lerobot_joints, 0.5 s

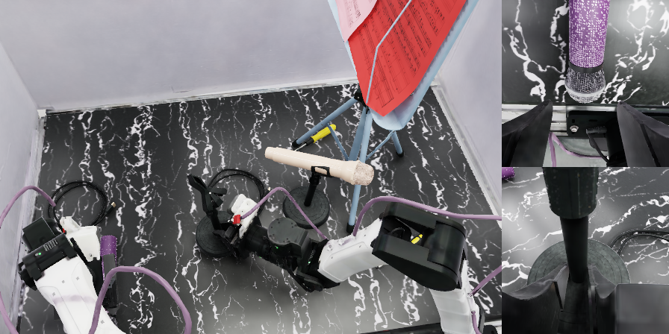R joints 60 118 52 57 8 -5, 298 136 78, 63 76 -15, 78 -62 11, 17. L joints 32 66 50 -65 6 27, 149 392 97, 19 0 -98, 6 -100 1, 61. Camera -176 141 991, 56 -8 -82, -14 -99 1
{"right_j1.pos": 59.9, "right_j2.pos": 117.8, "right_j3.pos": 52.1, "right_j4.pos": 56.9, "right_j5.pos": 8.4, "right_j6.pos": -4.6, "right_grip.pos": 19, "left_j1.pos": 31.6, "left_j2.pos": 66.2, "left_j3.pos": 50.0, "left_j4.pos": -65.3, "left_j5.pos": 5.9, "left_j6.pos": 26.8, "left_grip.pos": 68}

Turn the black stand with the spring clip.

{"right_j1.pos": 71.8, "right_j2.pos": 113.8, "right_j3.pos": 59.4, "right_j4.pos": 55.5, "right_j5.pos": 41.8, "right_j6.pos": 2.3, "right_grip.pos": 0, "left_j1.pos": 31.6, "left_j2.pos": 66.1, "left_j3.pos": 50.1, "left_j4.pos": -65.3, "left_j5.pos": 6.1, "left_j6.pos": 27.0, "left_grip.pos": 69}
